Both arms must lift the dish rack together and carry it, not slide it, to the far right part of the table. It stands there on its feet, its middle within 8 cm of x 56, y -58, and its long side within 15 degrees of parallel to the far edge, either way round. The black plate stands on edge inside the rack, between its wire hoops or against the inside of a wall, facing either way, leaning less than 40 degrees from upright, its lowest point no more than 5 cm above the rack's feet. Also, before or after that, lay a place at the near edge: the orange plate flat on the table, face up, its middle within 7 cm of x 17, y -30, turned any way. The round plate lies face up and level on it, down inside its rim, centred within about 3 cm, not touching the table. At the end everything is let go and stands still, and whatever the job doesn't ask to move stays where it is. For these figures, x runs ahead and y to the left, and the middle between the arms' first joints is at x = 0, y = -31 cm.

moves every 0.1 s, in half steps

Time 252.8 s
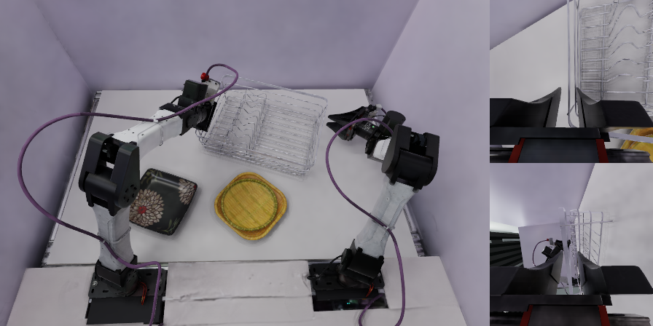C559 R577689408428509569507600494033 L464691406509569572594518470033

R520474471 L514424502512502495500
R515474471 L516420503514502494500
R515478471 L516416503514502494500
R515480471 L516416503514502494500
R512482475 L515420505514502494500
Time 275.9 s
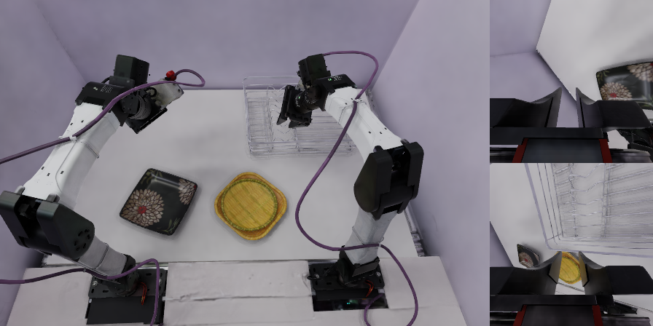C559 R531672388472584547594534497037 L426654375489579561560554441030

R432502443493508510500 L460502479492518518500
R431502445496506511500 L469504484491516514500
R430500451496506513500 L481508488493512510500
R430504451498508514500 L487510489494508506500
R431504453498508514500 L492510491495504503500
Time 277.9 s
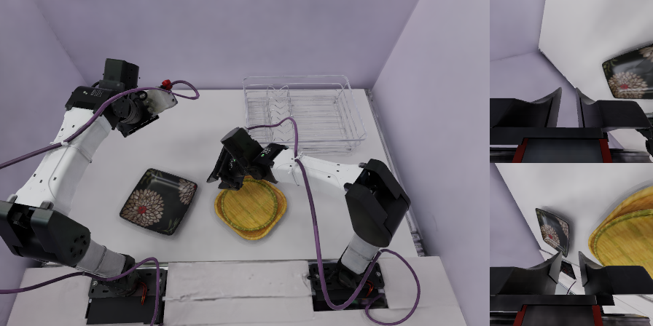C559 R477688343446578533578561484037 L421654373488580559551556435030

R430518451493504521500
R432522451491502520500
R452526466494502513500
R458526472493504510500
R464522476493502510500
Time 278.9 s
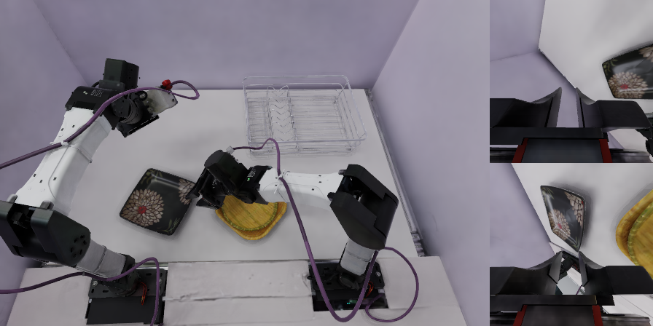C559 R463691331435570528567571479037 L421654373488580559551556435030

R483524480495498503500
R488524486
R488524486
R486522483496498501500
R485522481
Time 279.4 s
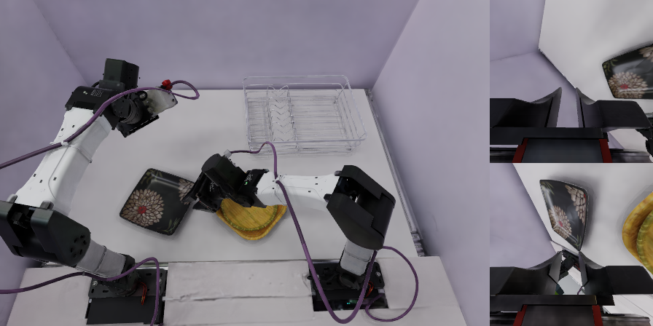C559 R460691329433569527566572478037 L421654373488580559551556434030

R490522486
R495522490
R498522493
R498522493
R498522493
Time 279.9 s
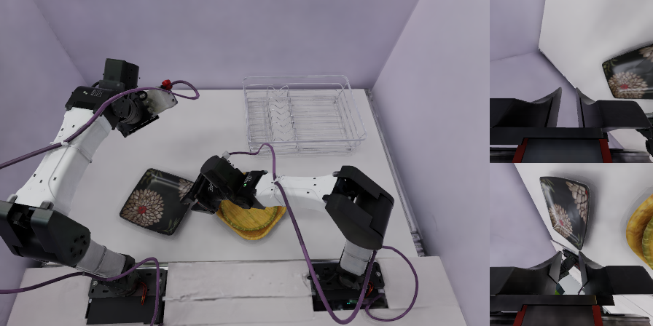C559 R460692328432569527565573477037 L421654373488580559551556434030

R498522493
R500520494
R499512496
hold
hold
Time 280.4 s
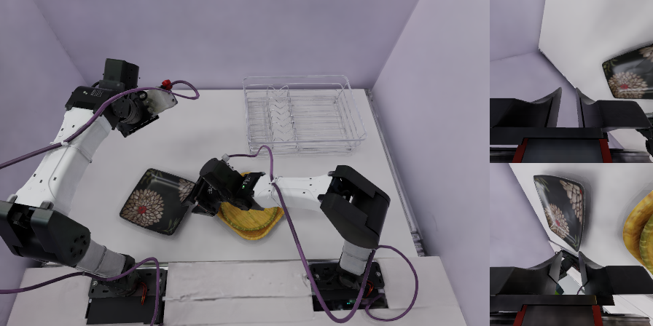C559 R460695328434570526566571477037 L421654373488580559551556434030

hold
R495510503
R491524503
R486542506
R485554508
R482556509
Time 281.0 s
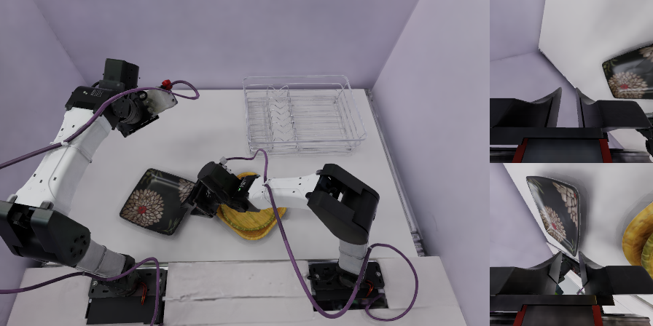C559 R458701328434571525567571477037 L421654373488580559551556434030

R482552509
R480540510
R478530510
R476516509
R471506512503500505500
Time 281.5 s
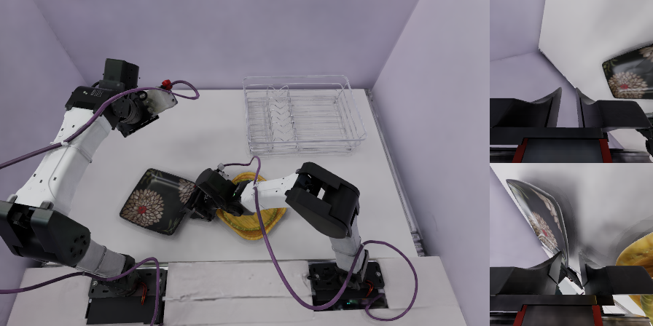C559 R456711329435572525568570476037 L421654373488580559551556434030

R464492514502500507500
R460486519505500506500
R463486518
R465486516
R475488513
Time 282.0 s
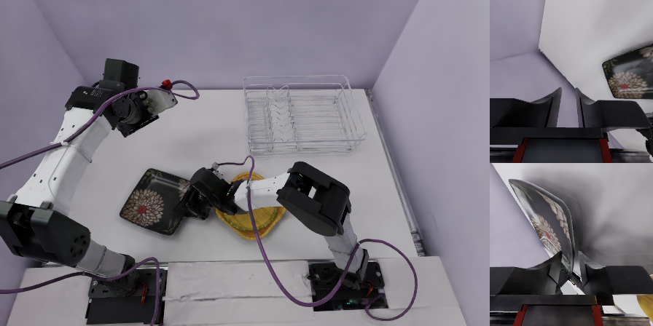C559 R451712330433570525566571477037 L421654373488580559551556434030

R484488510
R491490508
R493490508
R493490508
R493490508
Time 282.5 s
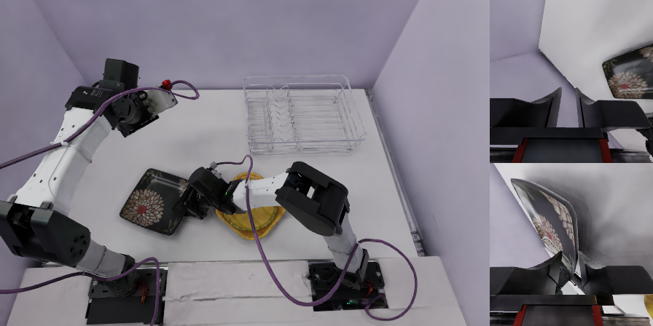C559 R449711331432569525566572478037 L421654373488580559551556434030

R496492507500502500462
R498496506501502498462
R496494505501502503476
R501496503502500501494
R509508499501500496496
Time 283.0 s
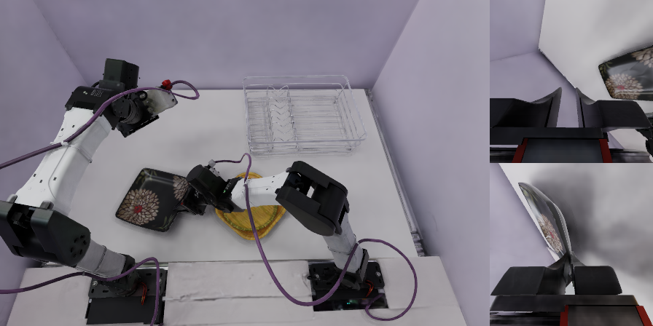C559 R448709332432568526564573477005 L421654373488580559551556434030

R509510497
R509508499
R509498499501500498496
R509488499502500501496
R509470499503500503496
R509454499504500508496
R509436499505500512496
R504418499508500515496
R497406501509500519496
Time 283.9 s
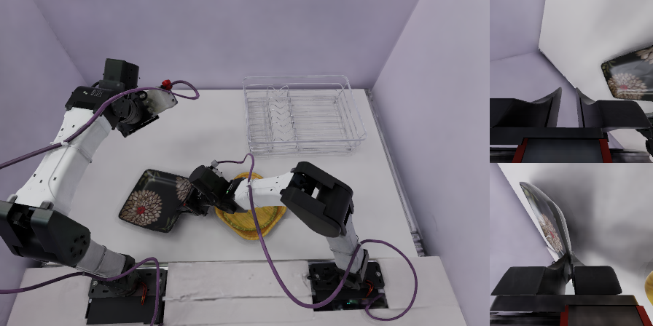C559 R450708331433570526565572476005 L421654373488580559551556434030

R491396503511498524496
R483400507511498526496
R476404509510498528496
R469406511510498528496
R469406511510498528496
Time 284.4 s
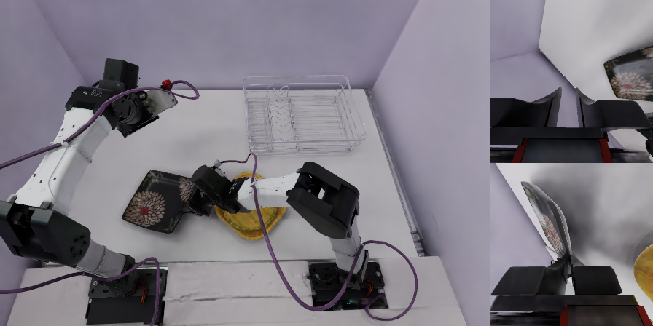C559 R453707330434571526567571476005 L421654373488580559551556434030

R469406511510498528496
R467406511510498528496
R467408511512498529496
R465414512512498529496
R465426512510498528496
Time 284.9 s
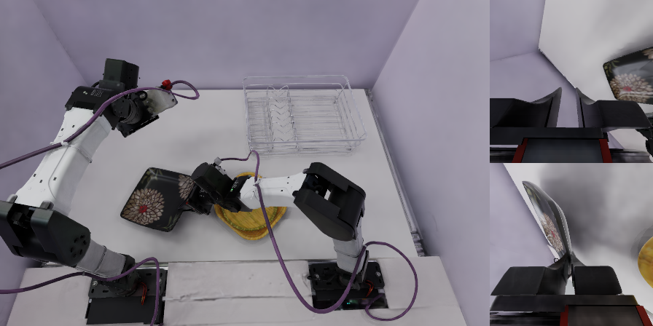C559 R453701330432569527565573477005 L421654373488580559551556434030

R469444511509498524496
R472462508507498519496
R477476505504498514496
R482482505503498511496
R486488504501500509496
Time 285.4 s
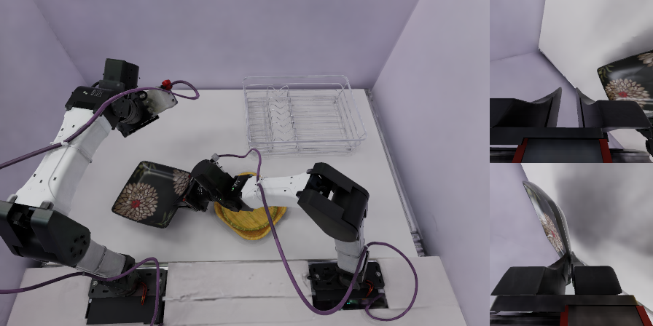C559 R450697331427563528560578480005 L421654373488580559551556434030

R491492503
R495498503
R499504502
R500506500
R500506500
R500506500
R502506501
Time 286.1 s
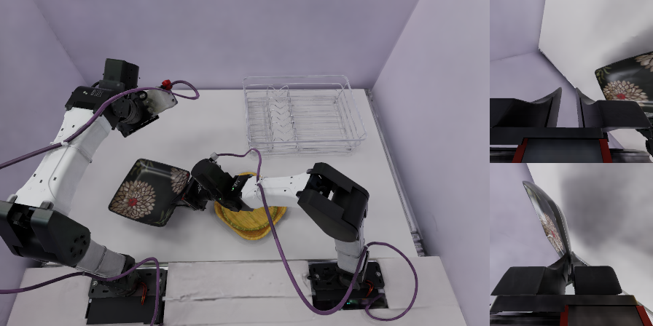C559 R449695331425560529557580481005 L421654373488580559551556434030

R500506500
R502506501
R502506501
R501506503
R506502508506498494496
R510500514514496490496
R517494524524494484496
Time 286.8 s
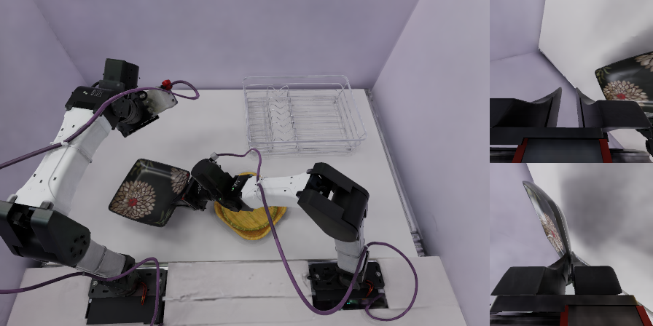C559 R449695331425560529557580481005 L421654373488580559551556434030

R525488535532494479496
R536474551542494473496
R547460565547494471496
R560446576550494468496
R568432582553496466496
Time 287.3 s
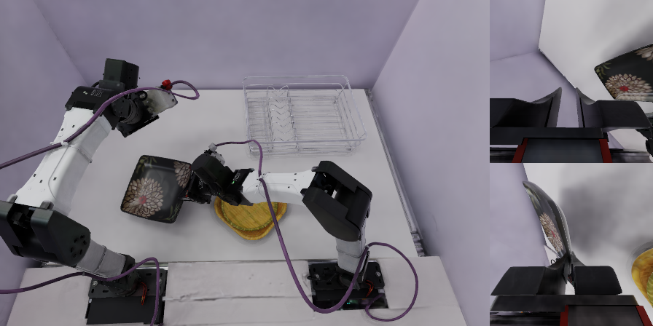C559 R454695338433565536570572500005 L421654373488580559551556434030

R572422584551498466496
R573420580549498465496
R577426575543498463496
R581432570539500462496
R586436567535502461496
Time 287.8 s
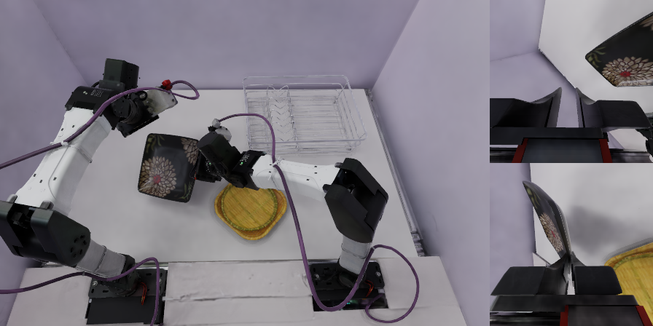C559 R463683351442564551579558518005 L421654373488580559551556434030

R589434564535502461496
R590430562533502462496
R590426560532502464496
R591420558532502464496
R591418556532502464496
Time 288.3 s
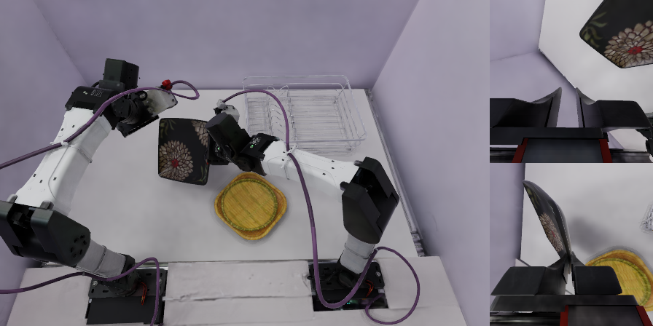C559 R473675360451564559587542527005 L421654373488580559551556434030

R593416552532502464496
R593414550532502464496
R592416548532502464496
R593412544533500462496
R594410542533498462496
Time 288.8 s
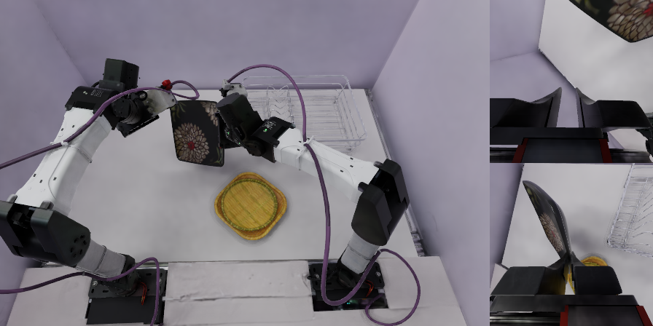C559 R484662369459559569591521536005 L421654373488580559551556434030

R592408540531498462496
R592406535531496462496 L511508499497506503500
R592404533531496462496 L521516498494512505500
R592404529532494460496 L537526497491518508500
R591402524532492460496 L551536497488522511500
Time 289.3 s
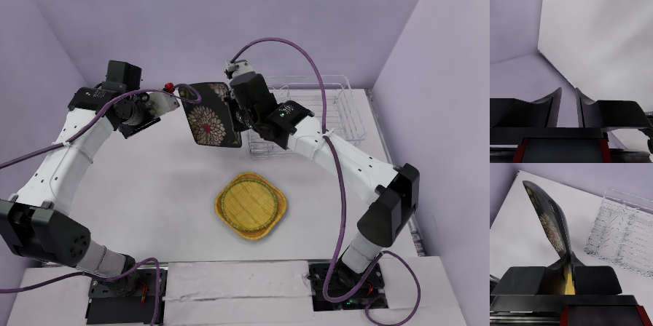C559 R494648376463554576590500544005 L423656372489581558547555431030

R591402523532490458496 L566544496485528514500
R591400518532490458496 L572552498484530516500
R592402514533488456496 L572562498484530518500
R593402512532488453496 L572566498483528520500
R595408511531486449496 L575564496486528519500
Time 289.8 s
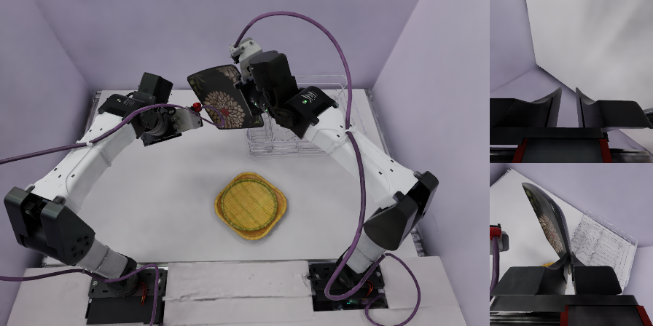C559 R504633380466547581583474550005 L437664370493585552528552419030

R596412507530486444496 L576558499488528519500
R597426504527486441496 L575558496490526520500
R597438499524486438496 L575558496491526520500
R597452497518486436496 L575558494493526521500
R595462497515488433496 L574558492493526521500
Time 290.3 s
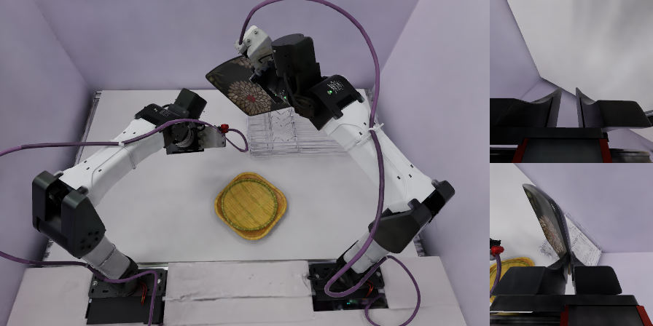C559 R515623382469544585568448552005 L451672369495587549509549413030

R594472496509490432496 L576554492495526522500
R592480495507490431496 L574552492497526522500
R590490493503490430496 L576552491497526522500
R592498495501492429496 L574552490500526521500
R590506493498492428496 L576550491500526521500
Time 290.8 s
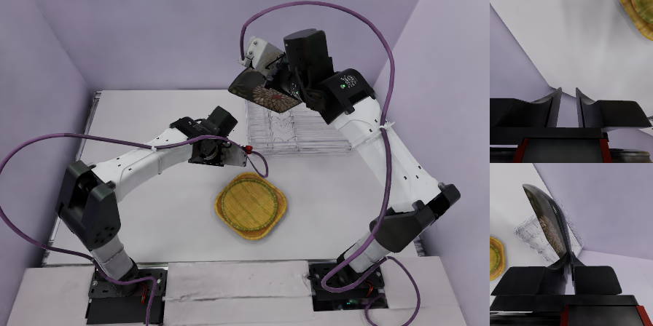C559 R527622384477550583539426555005 L468681366495588548487547413030

R587508490496492427496 L576546491502528521500
R581510490494492431496 L579544489502528521500
R575512488493492435496 L582538492502528520500
R566512489491494441496 L586530494503528516500
R561514488492494445496 L590520499504528514500
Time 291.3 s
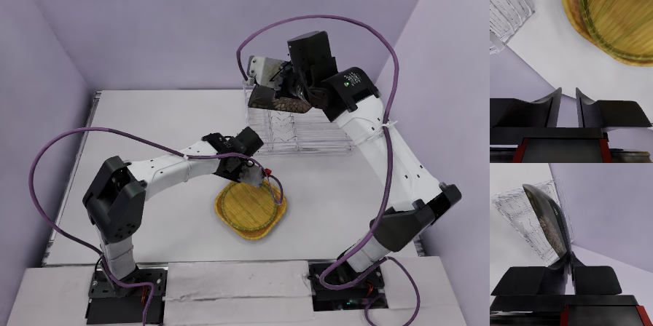C559 R533624384484557581513420559005 L482690362494588547466543416030

R554514488492498451496 L596514501505528510500
R551512491492500458496 L599512500506530508500
R549514490492502464496 L594514496504528508500
R547512492493504468496 L594516494504528508500
R547512492494506473496 L597514493502530507500
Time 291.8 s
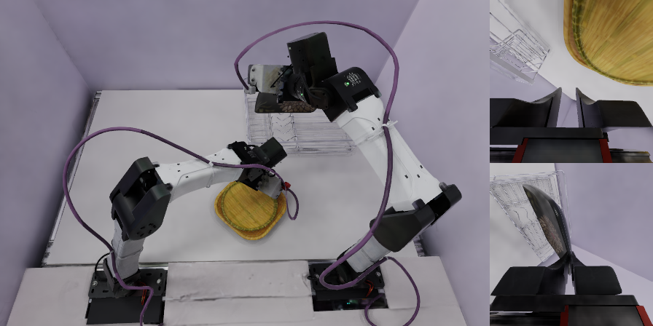C559 R535624383486559580502420560005 L499693361500587549450542425030

R544512493493508475496 L595514492503528505500
R543512490493508475496 L596516488501530504500
R543512490493508475496 L598518487499532502500
R542512492493508475496 L599518485499532502500
R540510492495508477496 L602520484498534499500
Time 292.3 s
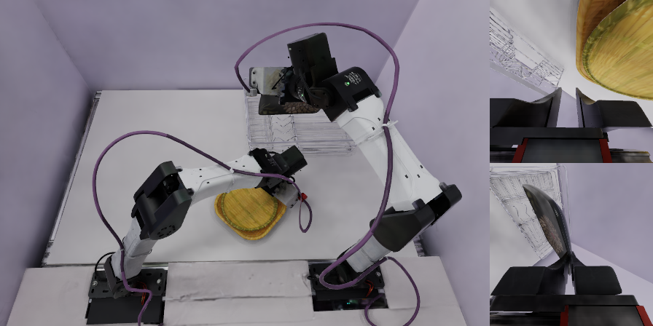C559 R537625383489561579498421561005 L515696360507586550437542435030

R533508494497508484496 L603520480496534499500
R520504496497506489496 L599520479497534497500
R509502497 L574516484496526499500
L564516483496522499500
L559514485496520499500
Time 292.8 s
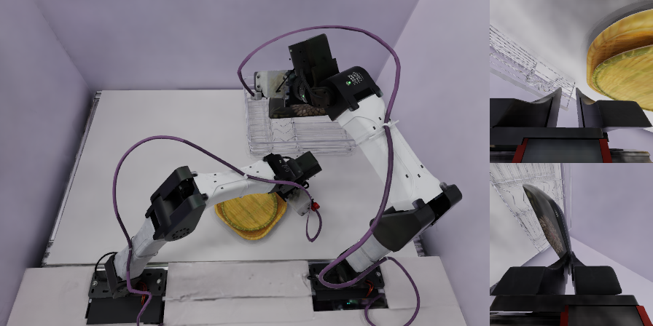C559 R541626382496563578494422562005 L529698358516587547428543445030

R496498501 L559514485496520499500
R495498503 L545516483496516499500
R495498503 L540516481496516501500
R495498503 L537514482496514499500
R496500501 L538514485496514499500
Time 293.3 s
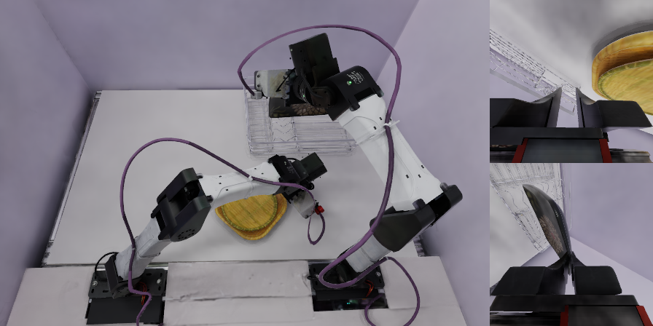C559 R541625382496562578494422562005 L534699357520587545425543450030

R496502501 L540514485496514499500
R496504501 L536512486496512499500
R496504501 L536512486496512499500
R496504501 L534512486496512499500
R496504501 L534512486498512499500
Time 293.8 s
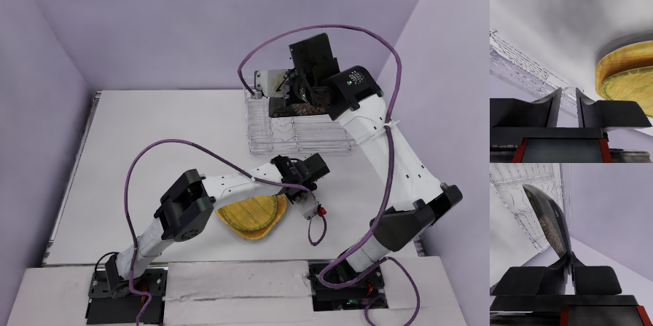C559 R541625382496562578494422562005 L537700356522587544423543454030

R496504501 L530512484498510499500
R497504501 L525512487498508499500
R497504501 L523510488496506499500
R499504502 L520508490
R497504501 L520508490
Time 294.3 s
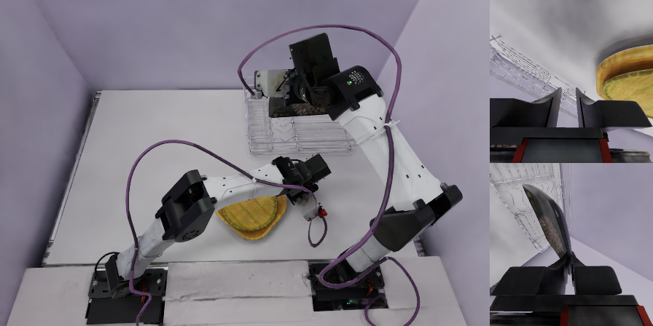C559 R541625382496562578494422562005 L539700356523587543422543455030

R497504501 L518510489
R497504501 L514512490
L507510490
L500506494
hold
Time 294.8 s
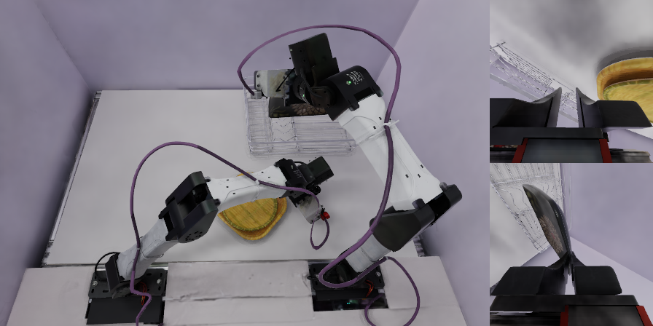C559 R541625382496562578494422562005 L541702354525588542421543456030

L496498501
L497496501
L497496501
L497496501
hold
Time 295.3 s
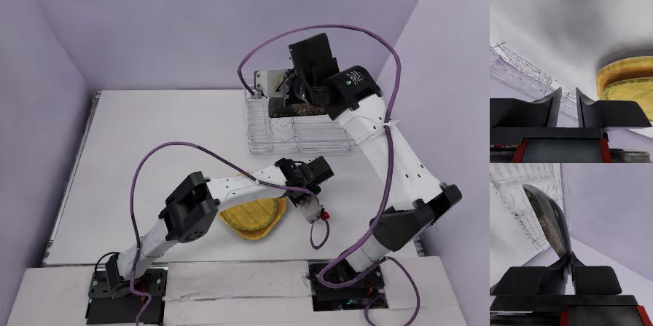C559 R541625382496562578495422562005 L541701354525588541421543456030

hold
R497514501501500503496 L497514501
R497528503 L496528501
R496544505501500504496 L496544501
R497544501503500509496 L492558499
R499532497508498513496 L489560496
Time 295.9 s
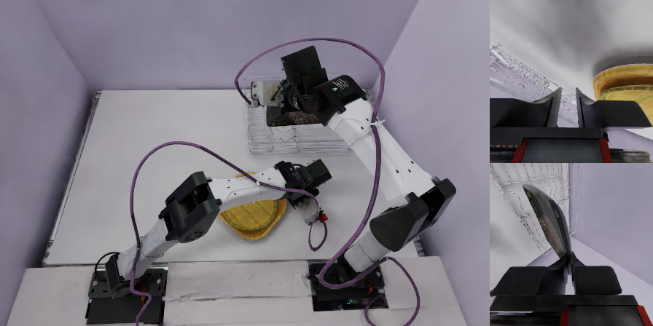C559 R539637384497566575493425566005 L540706354524588541420542456030

R497520497514498517496 L487558496
R499512497514500515496 L482542492
R501510503513500512496 L478524491
R503516505509500511496 L478502489504500493500
R503522505508500509496 L467496483
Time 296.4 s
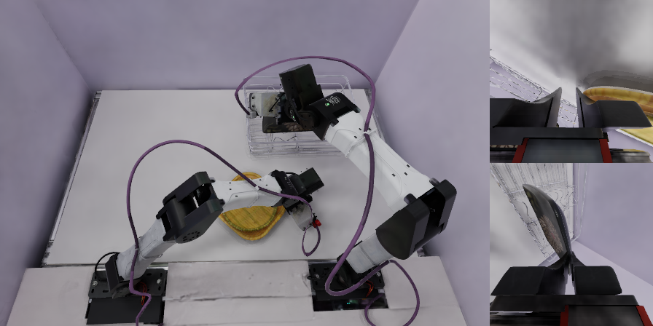C559 R538646384494565576496424565005 L538713353526587542421544457030

R505522506504500508496 L459496479
R508518507502502507496 L455500477
R507514511499502508496 L450502474
R508518513496502505496 L443504469498498506500
R507530513492502504496 L437508466498498506500
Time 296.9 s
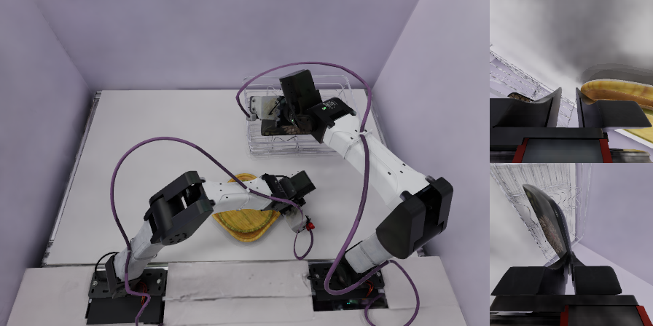C559 R538651385493566575498425566005 L533711350528586543422546458030

R505542512487500502496 L432510464498498508500
R502544513485500502496 L430514463498496508500
R503540511485500502496 L428516463495496509500
R505532512487500502496 L433520466495496509500
R505522510487500502496 L436522469494496511500
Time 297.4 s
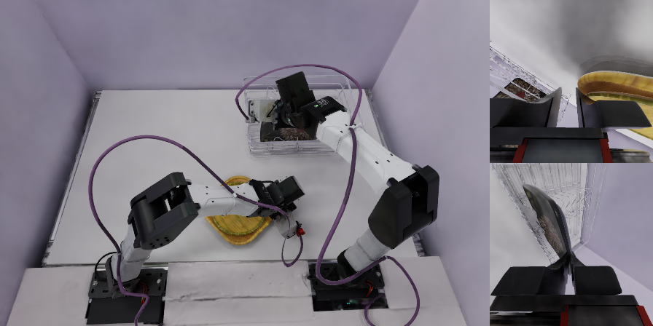C559 R538660388493572569497431572005 L526709346530585544422548460030

R505514510487500502496 L455522477494496511500
R505510510487500502496 L471524487494494511500
R506510508489500503496 L482514492493494510500
R508512502487500500496 L490502497493494510500
R509514499489500501496 L496482499494496511500
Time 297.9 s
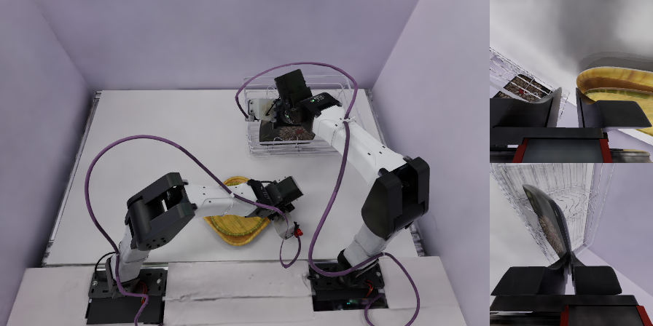C559 R538664391493575565497434575005 L524708346527586543421546459030

R508510496491500501496 L502468501496496507500
R508504494493500502496 L500470500497496503500
R508500494 L496470501497496503500
R510500495 L492472498497496503500
R510500495 L496468499
